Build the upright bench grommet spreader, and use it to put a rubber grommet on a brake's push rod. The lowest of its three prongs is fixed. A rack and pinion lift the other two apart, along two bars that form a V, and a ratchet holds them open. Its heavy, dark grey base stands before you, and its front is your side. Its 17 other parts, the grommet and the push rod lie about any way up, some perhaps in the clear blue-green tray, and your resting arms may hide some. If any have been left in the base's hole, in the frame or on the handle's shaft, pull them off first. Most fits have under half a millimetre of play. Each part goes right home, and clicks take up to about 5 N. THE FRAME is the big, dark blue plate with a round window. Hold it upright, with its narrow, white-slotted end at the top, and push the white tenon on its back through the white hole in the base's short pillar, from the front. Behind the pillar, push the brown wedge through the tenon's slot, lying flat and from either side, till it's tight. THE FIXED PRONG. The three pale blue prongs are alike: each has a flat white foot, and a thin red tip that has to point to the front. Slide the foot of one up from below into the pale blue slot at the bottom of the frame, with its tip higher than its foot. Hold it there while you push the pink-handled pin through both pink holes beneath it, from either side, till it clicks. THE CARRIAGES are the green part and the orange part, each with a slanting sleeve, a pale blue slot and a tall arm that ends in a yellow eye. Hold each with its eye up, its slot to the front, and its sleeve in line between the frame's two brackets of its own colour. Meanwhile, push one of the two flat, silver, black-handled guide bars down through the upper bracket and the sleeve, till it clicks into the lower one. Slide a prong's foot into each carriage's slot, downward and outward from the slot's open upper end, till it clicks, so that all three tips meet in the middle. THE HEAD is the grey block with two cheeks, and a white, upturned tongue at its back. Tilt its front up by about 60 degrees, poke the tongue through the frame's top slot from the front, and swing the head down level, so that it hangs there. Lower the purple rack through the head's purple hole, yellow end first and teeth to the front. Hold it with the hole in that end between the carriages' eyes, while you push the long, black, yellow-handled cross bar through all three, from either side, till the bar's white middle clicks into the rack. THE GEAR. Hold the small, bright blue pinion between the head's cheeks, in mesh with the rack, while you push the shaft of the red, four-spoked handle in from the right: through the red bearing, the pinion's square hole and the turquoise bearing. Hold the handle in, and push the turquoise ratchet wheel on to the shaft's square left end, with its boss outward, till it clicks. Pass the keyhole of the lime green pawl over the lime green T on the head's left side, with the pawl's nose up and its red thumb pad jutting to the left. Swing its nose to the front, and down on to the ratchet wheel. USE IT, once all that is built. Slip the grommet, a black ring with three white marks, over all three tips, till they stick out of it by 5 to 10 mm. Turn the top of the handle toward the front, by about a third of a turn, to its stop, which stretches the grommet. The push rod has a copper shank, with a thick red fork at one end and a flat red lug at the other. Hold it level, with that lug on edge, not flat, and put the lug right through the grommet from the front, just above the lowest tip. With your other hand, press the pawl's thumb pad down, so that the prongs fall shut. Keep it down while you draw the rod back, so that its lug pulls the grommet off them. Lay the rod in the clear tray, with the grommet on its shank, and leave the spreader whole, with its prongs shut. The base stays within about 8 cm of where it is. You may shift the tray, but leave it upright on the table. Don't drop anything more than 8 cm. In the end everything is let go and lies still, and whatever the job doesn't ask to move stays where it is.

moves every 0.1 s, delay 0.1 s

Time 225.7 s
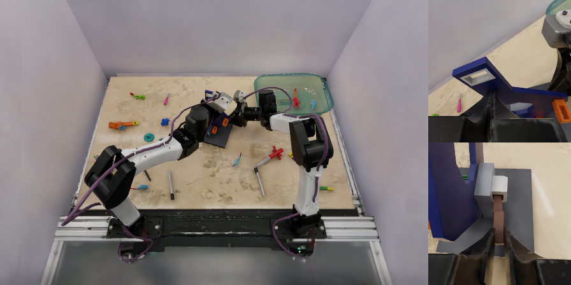C561 R514720401407530523525503597018 L498683396530513595583545467000

R500503498
R502506496496500499500
R502506496495500499500
R507506495496500499500
R513506494496500498500
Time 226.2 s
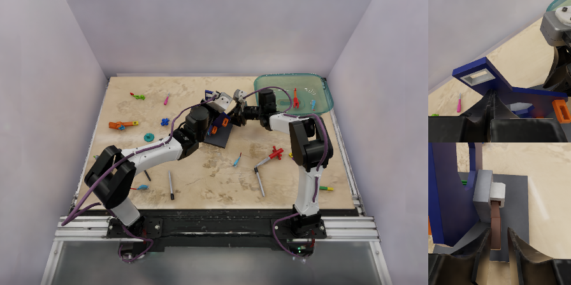C561 R513719402407528523524500597023 L498683396530513595583545467000

R512506495496501499500
R515505494497501499500
R517503495
R519503494
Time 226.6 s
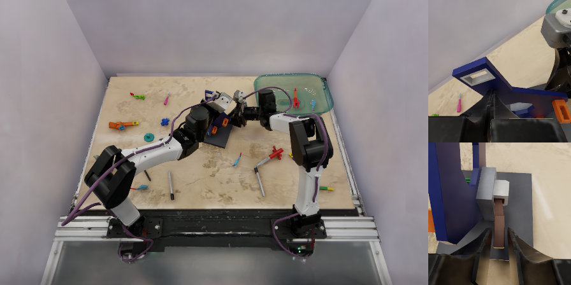C561 R513720401407529522523502597023 L498683396530513595583545467000

R520503493
R519502492
R518499492
R516498492
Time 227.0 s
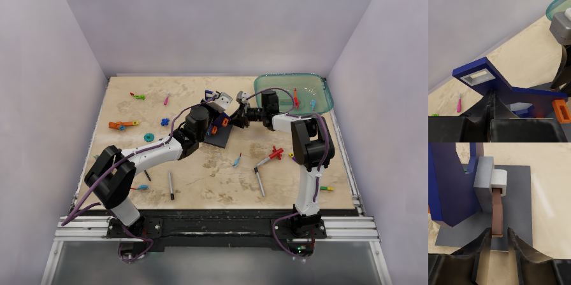C561 R517722400407530522524503597023 L498683396530513595583545467000

R513496493
R511494494
R509493495
R509493495
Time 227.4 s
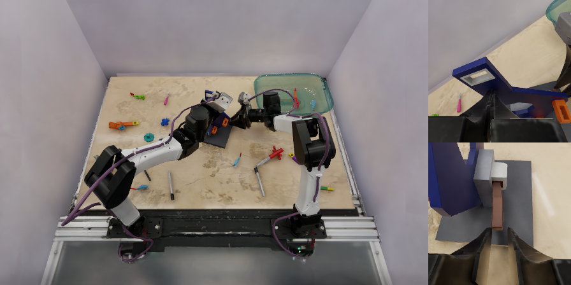C561 R518723400407530522524504597023 L498683396530513595583545467000

R509493495500501499477
R509493495500501499477
R508493496501501500487
R505496498
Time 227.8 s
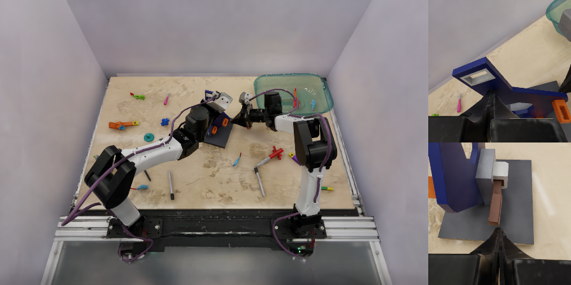C561 R520721399407530522524504597000 L498683396530513595583545467000

R502501498
R500503499
R499502500
R499502500
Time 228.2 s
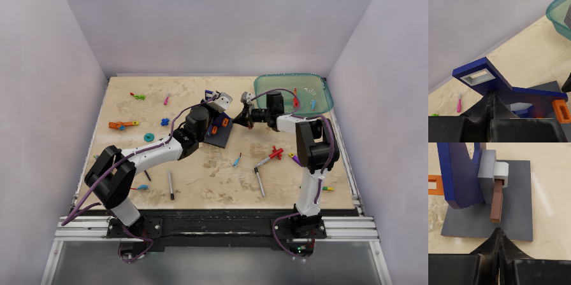C561 R521720399407530523525503597000 L498683396530513595583545467000

hold
hold
hold
hold
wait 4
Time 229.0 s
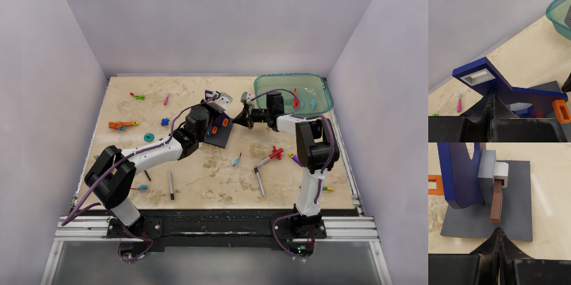C561 R521720399407530523525503597000 L498683396530513595583545467000

hold
R500502500
R500502500
R498504498
R496506496
R493508494499499499500
R490507494
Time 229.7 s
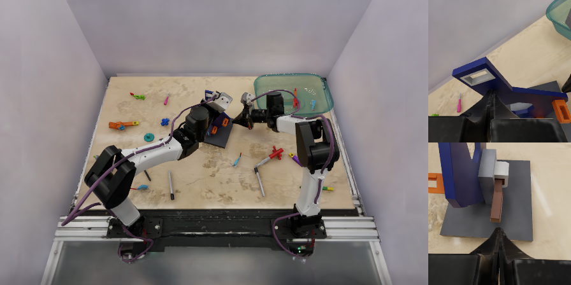C561 R521721398407530523525502597000 L498683396530513595583545467000

R488505496
R487505498
R489504501
R490504504
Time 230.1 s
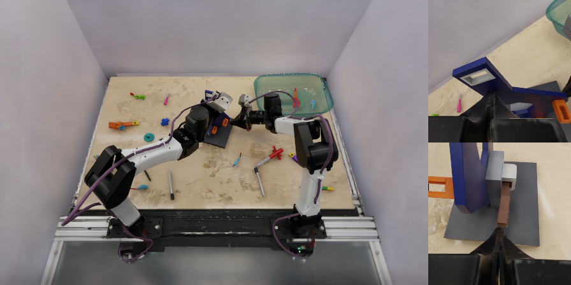C561 R518721397407529521523502597000 L498683396530513595583545467000

R491505506
R490505507
R489503507500502499500
R488501507501501500500
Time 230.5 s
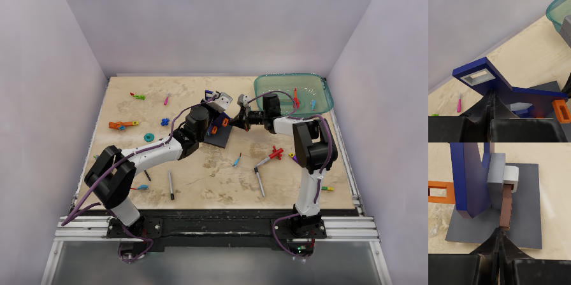C561 R517721396407529521523504597000 L498683396530513595583545467000

R486498507503500500500
R485497507504499500500
R485495506504499500500
R484494506504498500500
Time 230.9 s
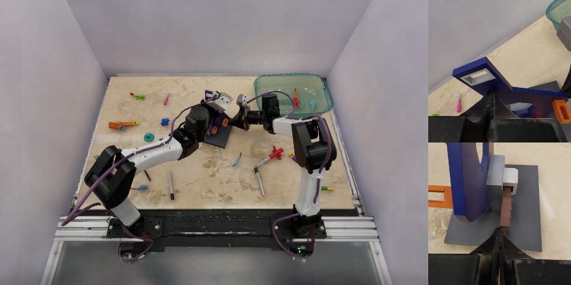C561 R516721397407529521523503597000 L498683396530513595583545467000

R488494506503499500500
R493496508
R496498508
R496499507
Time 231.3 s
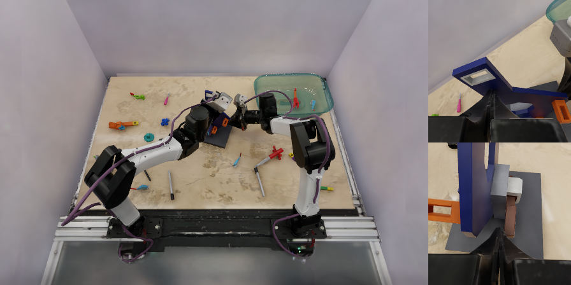C561 R513720396406528520521501598000 L498683396530513595583545467000

R496499507
R496499507
R496499506
R497499506
R499498506
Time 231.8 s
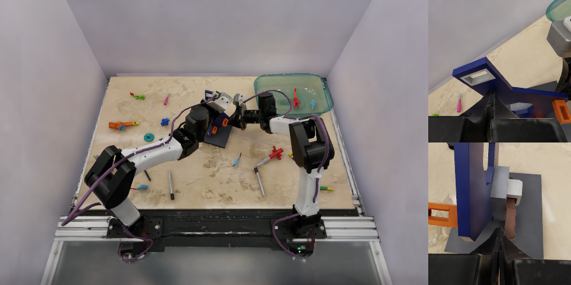C561 R512720397406527519520502598000 L498683396530513595583545467000

R501499506
R502499505502502499500
R502498505503502500500
R501498504
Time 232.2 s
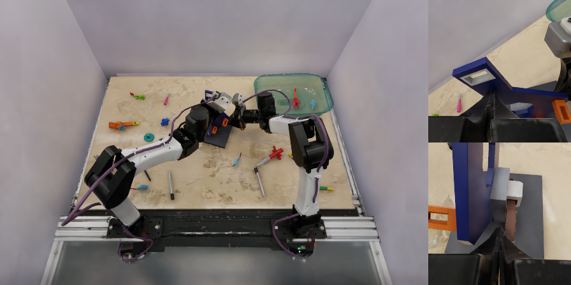C561 R512720397406528518520502598000 L498683396530513595583545467000

R501498504
R501498504
R501498504
R501498504
R501498504
R501499503
R501499503
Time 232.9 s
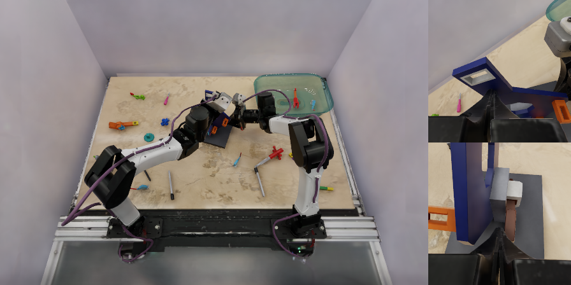C561 R512720397406528519520503598000 L498683396530513595583545467000

R501499503
R501499503
R501498503
R501499503
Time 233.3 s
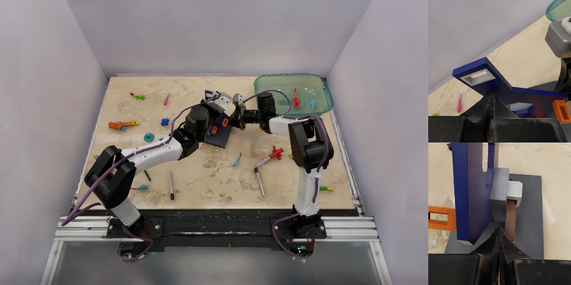C561 R512720397406527519520502598000 L498683396530513595583545467000

R505499501501500499500
R510500498
R515500496
R518500493500500500500
R518500493
R518502496497501500500
R516501500497501500500
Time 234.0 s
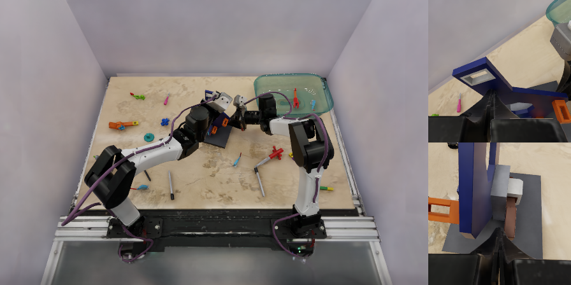C561 R513721397405526519520499598000 L498683396530513595583545467000

R514502502497500499500
R514503504496500499500
R514504505496500499500
R513503505496501500500
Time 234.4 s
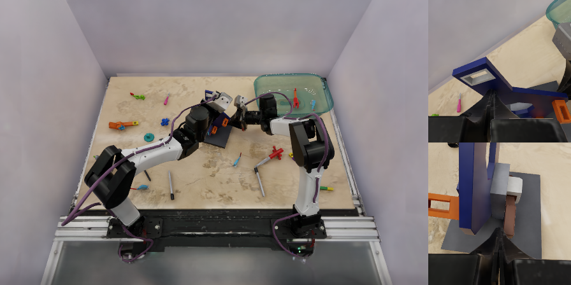C561 R513721397405526519519498598000 L498683396530513595583545467000

R511503506496502500500
R509503506496502499500
R507503506496502499500
R507503506496502499500
R507503506496502499500
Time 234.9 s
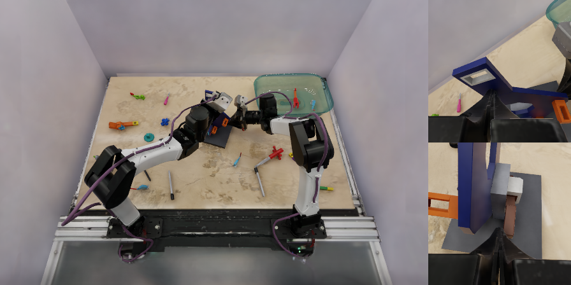C561 R513721397405526518518499598000 L498683396530513595583545467000

R507503506496502499500
R507503506496502499500
R508503506497502499500
R508503506497502499500
R508503506497502499500
R507503506497502499500
R507503506497502499500
R507503506497503498500
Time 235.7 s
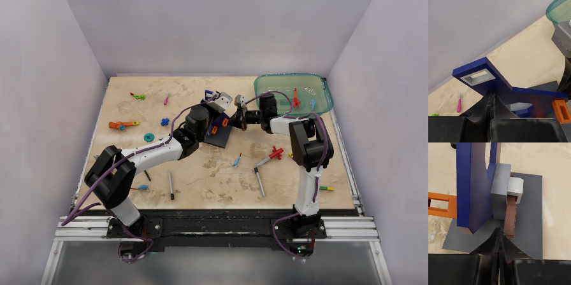C561 R513721397405525517517500599000 L498683396530513595583545467000

R507503506498503498500
R507503506498503498500
R507503506498503498500
R507503506498503498500
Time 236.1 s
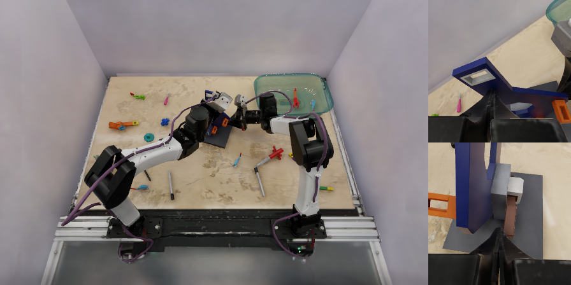C561 R513721397405525516517501599000 L498683396530513595583545467000

R507503506499503499500
R507503506499503499500
R510503504
R512502502499502499500
R515502500
R518501498500501499500
R521501496
